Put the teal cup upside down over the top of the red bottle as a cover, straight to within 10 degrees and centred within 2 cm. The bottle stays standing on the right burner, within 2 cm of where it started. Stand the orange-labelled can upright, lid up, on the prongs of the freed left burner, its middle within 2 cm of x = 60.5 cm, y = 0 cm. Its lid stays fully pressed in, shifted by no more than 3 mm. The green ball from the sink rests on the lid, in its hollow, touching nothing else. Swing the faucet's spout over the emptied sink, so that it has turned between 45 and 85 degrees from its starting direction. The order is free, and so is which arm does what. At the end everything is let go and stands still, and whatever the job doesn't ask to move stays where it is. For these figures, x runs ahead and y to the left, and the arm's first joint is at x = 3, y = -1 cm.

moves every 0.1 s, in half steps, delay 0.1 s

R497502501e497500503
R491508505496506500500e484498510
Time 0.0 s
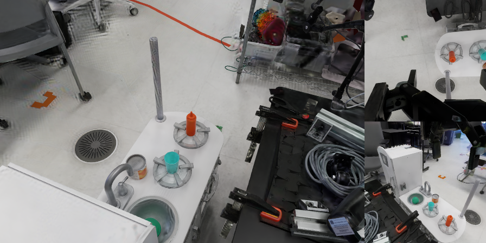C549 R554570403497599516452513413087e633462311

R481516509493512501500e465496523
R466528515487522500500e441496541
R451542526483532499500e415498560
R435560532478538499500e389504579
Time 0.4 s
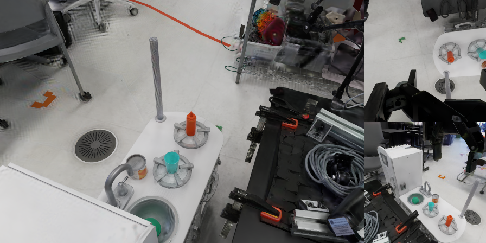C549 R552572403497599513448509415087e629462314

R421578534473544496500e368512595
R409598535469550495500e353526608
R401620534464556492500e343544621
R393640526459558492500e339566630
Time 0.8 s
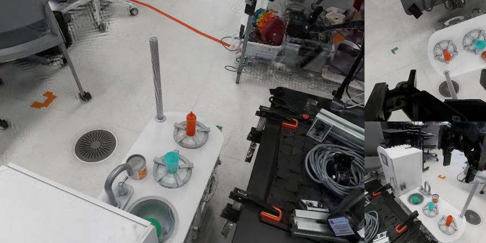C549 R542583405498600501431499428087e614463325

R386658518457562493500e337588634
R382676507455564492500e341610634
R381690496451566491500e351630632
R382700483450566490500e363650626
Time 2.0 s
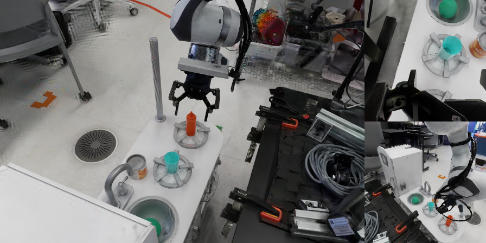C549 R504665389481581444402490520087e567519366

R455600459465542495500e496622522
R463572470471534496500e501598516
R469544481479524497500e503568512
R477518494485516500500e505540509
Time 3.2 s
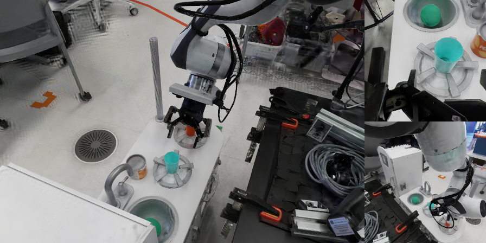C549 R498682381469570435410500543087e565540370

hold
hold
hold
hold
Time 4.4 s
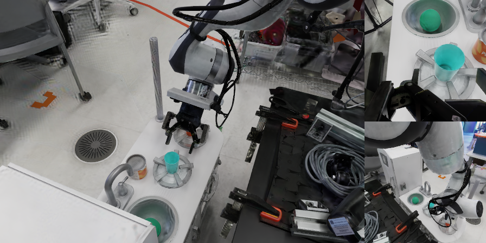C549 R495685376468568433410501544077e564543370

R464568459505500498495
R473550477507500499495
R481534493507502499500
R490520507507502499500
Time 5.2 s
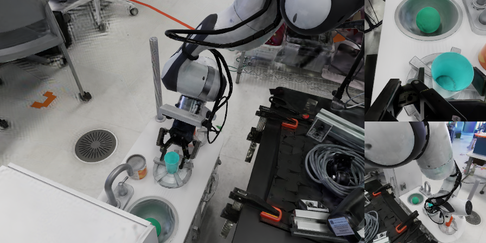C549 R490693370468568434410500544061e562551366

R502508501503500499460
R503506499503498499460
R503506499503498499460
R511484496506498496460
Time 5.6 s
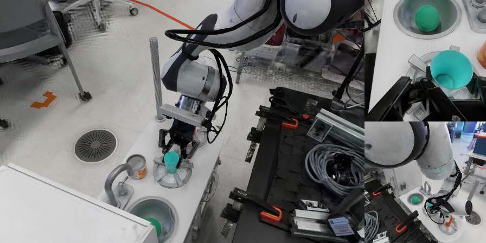C549 R490694370468569435410500544046e562551366

R519462491509500495490
R521456492523500489490
R524448491534498483490
R523446489541496477490
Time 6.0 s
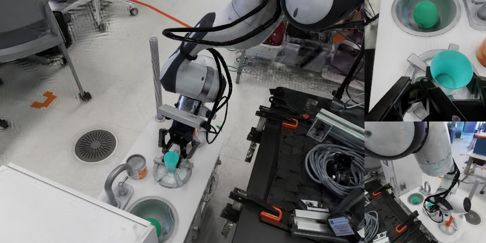C549 R490693371469574440411499545046e560547364

R523446489545498474490
R524454491545498474490
R526462492545500474490
R529472494545500474490
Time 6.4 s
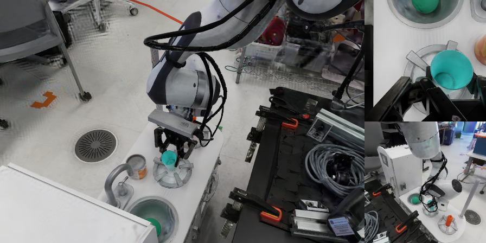C549 R489690371480591463410498544046e552536351

R529478494546500473490
R528482496546498473490
R526482497546498473490
R524484496546498473490
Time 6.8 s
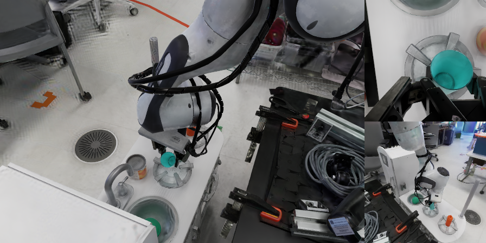C549 R489690371490598484411498545046e546533337

R525488498546498473490
R525496503546498473490
R525502507547498471490
R528512511548498472490
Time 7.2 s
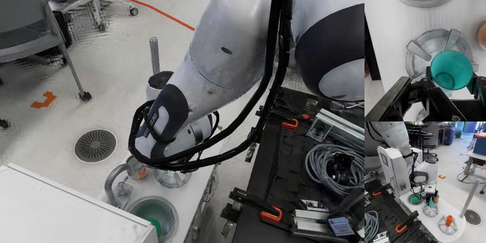C549 R489687369501600508410498544046e542534316

R529520513547500469490
R527528513547500469490
R523534517545500470490
R521532521533500476490
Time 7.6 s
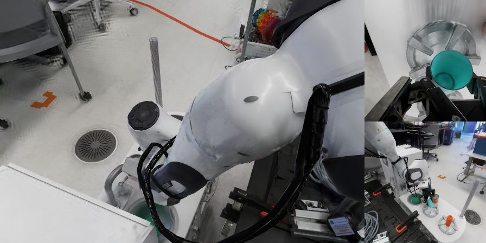C549 R489688369512594532410497543046e543544296

R524532524531502477490
R525530527529502476490
R525526527529504476490e512562499
R524524524528502478490e510556507
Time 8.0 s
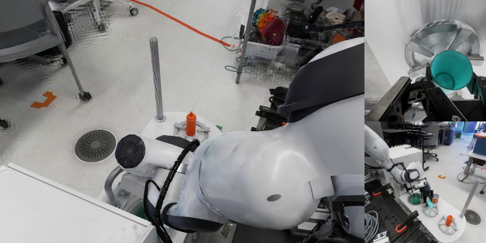C549 R489691369519586547410496542046e546556287

R526524521525504479490
R528516522517504482490
R526510521511504485490
R526506521506504487490
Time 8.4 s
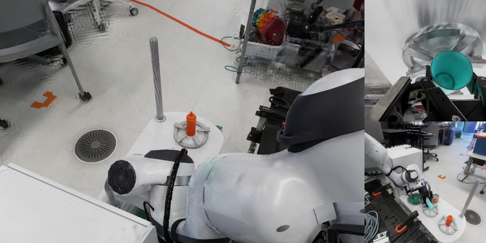C549 R489694369523579557409496542046e548563285

R528502520503504488490
R531500519501506487490
R532500517501506487490
R525500514500504491490
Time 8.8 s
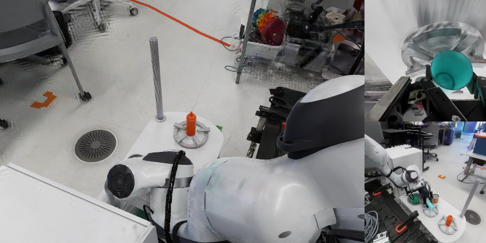C549 R490694370525577558409497542046e548565286

R515502511498502495490
R508504506
R504504500
R501504494
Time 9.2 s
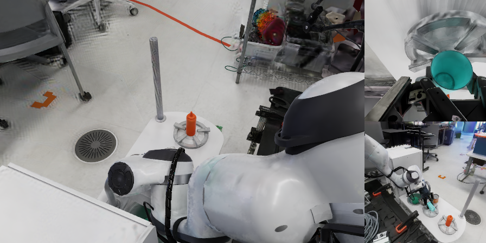C549 R492694373528576559410499543046e548565287

R500504491
R500504491
R501502494
hold
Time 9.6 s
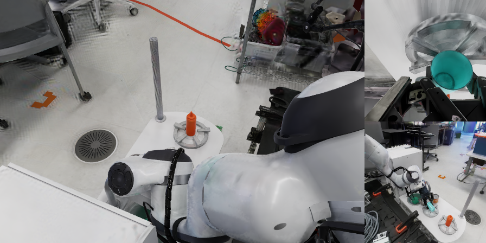C549 R492694372528576558410500543046e548565287

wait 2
R499502497
R497506492
R497506492
R498504495e495492511
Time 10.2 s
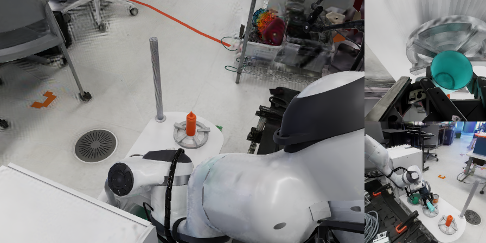C549 R492695371528577558410500543046e548565287

R499502497500500500540e491488514
R500502500499502502540
R496500498498504504540
R495498497500504504533
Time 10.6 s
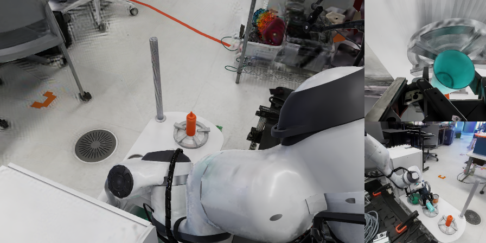C549 R492696371528576558409502542059e547564289

R498496495489504504524
R501494494477504503515
R504492495462502502506e471424564
R508486497452502500500e467408586
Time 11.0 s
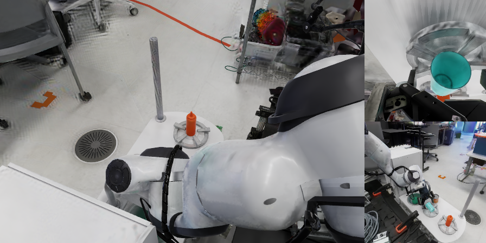C549 R491696370528580553410502544087e546561292

R511484501446502503500
R512482499444502507500
R513488495446502512500
R518494490446504517500
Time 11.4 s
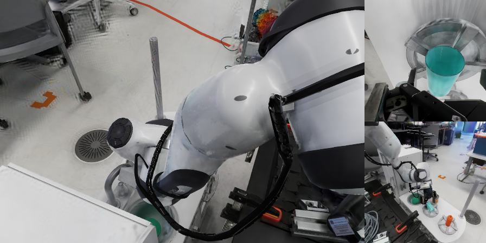C549 R490694372527591531411511545087e542550307

R520502485448504518500
R524506487448504518500
R524508487450504519500
R526508488450506519500
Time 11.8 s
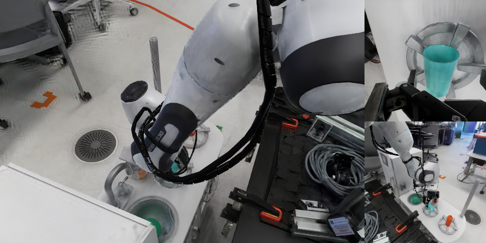C549 R489693372518598505412514544087e542541325

R526510488451506521500
R528512487451506521500
R528516482450504523500
R530518478452502524500
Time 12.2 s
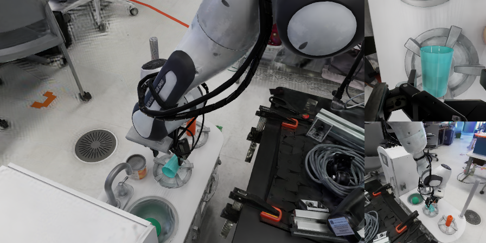C549 R489692373505598481411514544087e547538342

R527522475454502527493
R523524473457502531493
R522530472458502534491
R525536470459502536500
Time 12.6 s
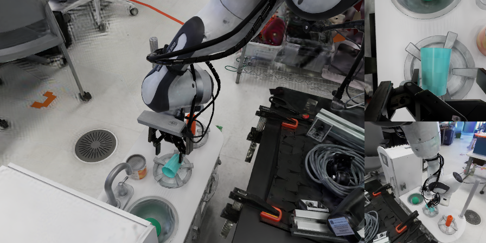C549 R488690373489591460410508543080e555538358

R526544468461502537492
R523548469461502537500
R521550468466502531495
R517550468471502524500
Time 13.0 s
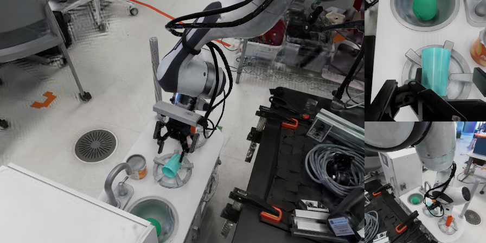C549 R489689374472579445409497542072e565542370

R514550465480502515500
R511548461486500507500
R512546459491500500500
R515546458493500497500
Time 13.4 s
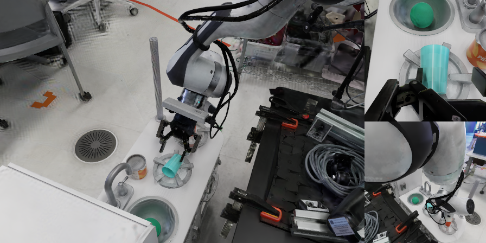C549 R489690374464571439410492543070e570547375

R518544460493500497500
R522546462494500495500
R522544471
R517534482
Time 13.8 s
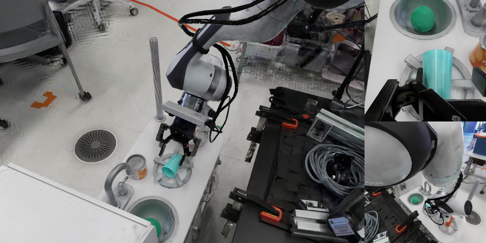C549 R490692371464569437410493544070e570549374

R510518493
R501502503
R499494506
R500492504
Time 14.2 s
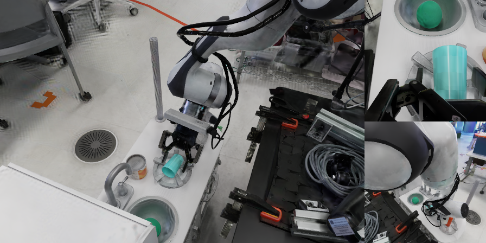C549 R491696369465569437410494543070e569552373

R504494502
R505494498
R505494498
R503494497
R503494497
R503494497
R503494497
R503496497
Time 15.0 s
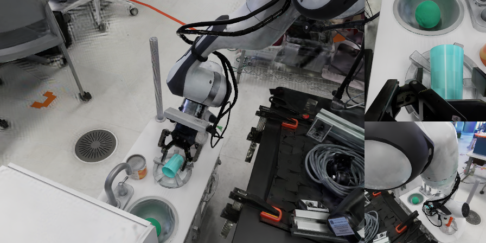C549 R491696370465569437410494543070e569552373

R503498499
R503498499
hold
hold
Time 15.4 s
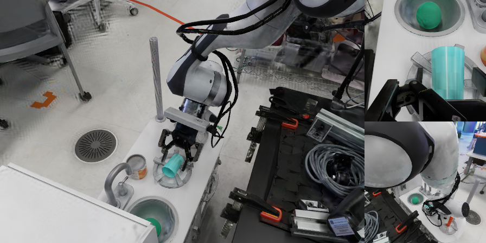C549 R491695369465569437410494543070e569551373

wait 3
R498502504
R498504504
R498504504
R498504504
R499504502502500501460
R499502502502500501460
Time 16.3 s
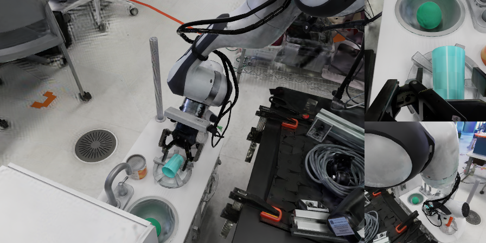C549 R492695369465569437410495543068e569551373

R497502501502500501460
R497502501502500501460
R497502501502500501460
R497502501502500501460
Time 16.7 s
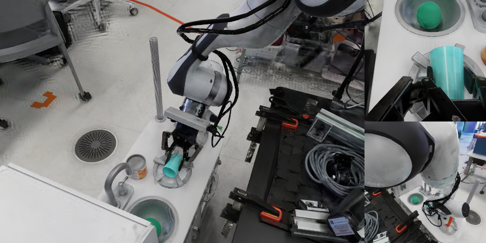C549 R492695369465569437410495543044e569551373

R507482499505500498460
R516460494509500495460
R518444495518500484490
R516430494527500475490
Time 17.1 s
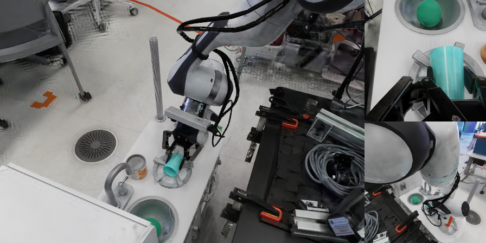C549 R492694370466572439410495544044e568548373

R516430503536500470490
R519434511542498466490
R525442522546498468490
R530450531547498469490
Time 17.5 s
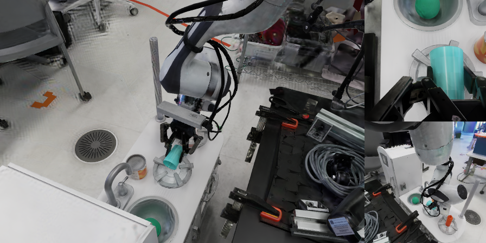C549 R492686373474584453411497545044e563534367

R533456539548498472490
R534458542548498472490
R531460543547498471490
R526460543547496471490
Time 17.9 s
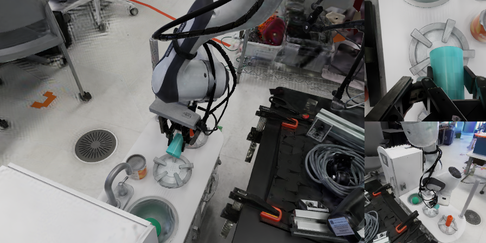C549 R495680380486596476411498545044e555524354

R523460541547496473490
R520462542547496473490
R521464541547498473490
R520466542547498473490
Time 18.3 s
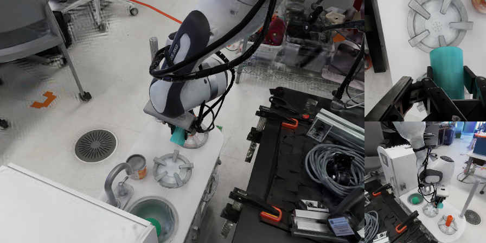C549 R498674388499600500411499545044e549520338

R517468543549496474490
R517474545549496474490
R518480548550496472490
R517484550548496472490
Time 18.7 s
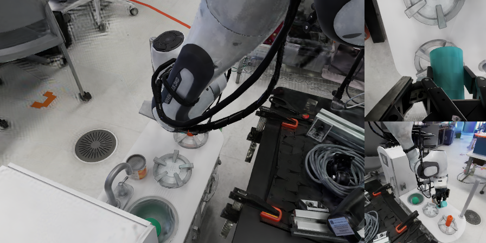C549 R500667395510597524411498546044e545520320

R516484551549496470490
R513484552549494470490
R513488559549494470490
R510494564550494468490
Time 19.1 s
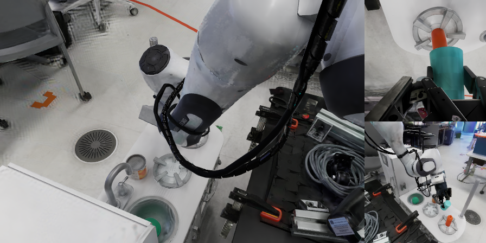C549 R503661402521587545411498546044e543529305

R513508568549494470490
R511520567544494472490
R506526553532494478490
R499536535521494483490
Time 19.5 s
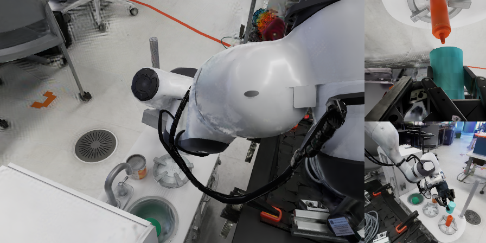C549 R506660410530572562411498546043e543541296

R495540520513496486490
R493540510508496488490
R494536504505496489490e499528522
R496534500504496491490e498518523
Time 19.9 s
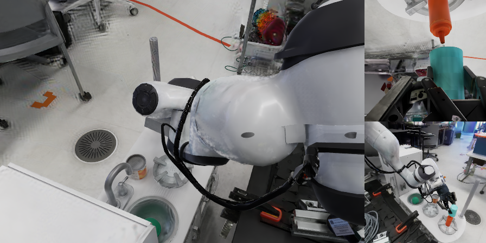C549 R507663414531567567411497545043e543550295

R497536497502498492490
R499540493497498492490
R498544490497498492490
R500542491497498492490
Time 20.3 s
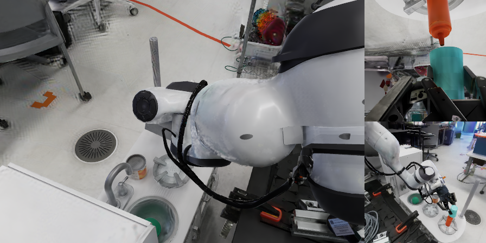C549 R507665415532565569410496544043e543551296

R500538491497498492490e496506527
R500532491497498492490e495502526
R499530493494498493490
R497526492494498495490
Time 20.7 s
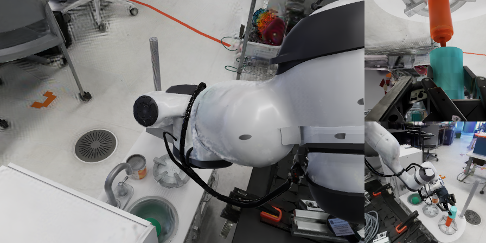C549 R508667415532564570410497544043e543552297

R496524489494498495490
R496518489494500495490
R498512490
R499504493
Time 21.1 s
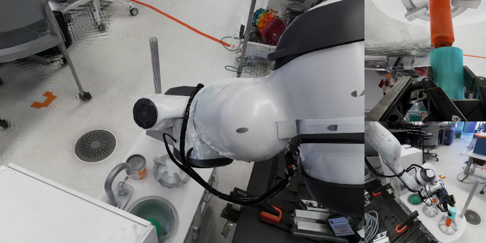C549 R507669414532564569410499543043e542552299

R500500496
R503498497
R505498498
R505500498
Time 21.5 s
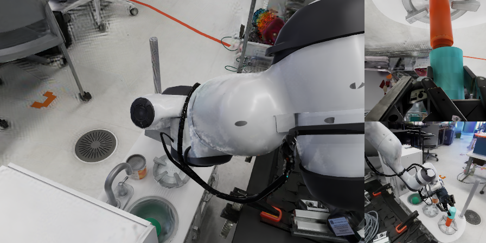C549 R506670414533565568410500544043e542552300

R504500500
R504500500
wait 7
R501504498
R501508498
R501510498
R500510500
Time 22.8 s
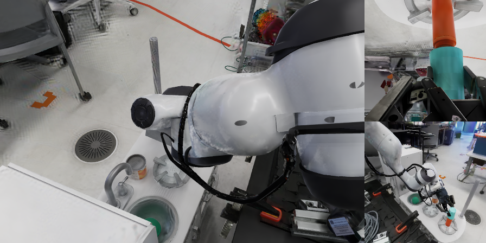C549 R507670413534565568410501544043e542552300

R499508502
R500508504e499494513
R500508504e498494514
R498508504
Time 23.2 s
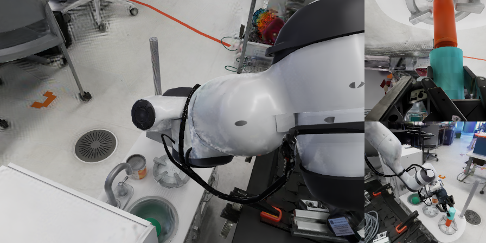C549 R508671413534564568410502543043e542552300

R497506503
R493506501
R493506501
R495506502e497490516
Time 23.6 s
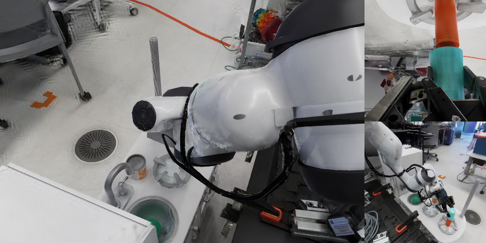C549 R508671413534564568410501544043e542551301

R495506502e497490516
R497506501
R499506502
R500504500
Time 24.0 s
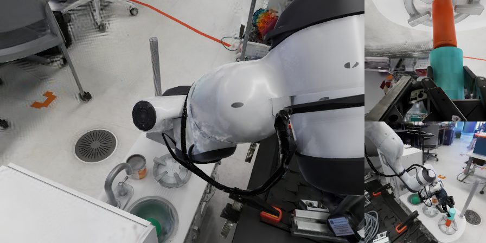C549 R507672413534565568410500544043e542550303

R501506498
R501508498
R503508499e499498511
R502510501e499498513
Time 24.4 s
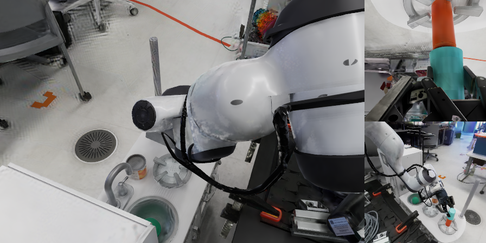C549 R507672413533565568410500544043e541550304

R504510502
R504510502
R502506501
R503504499
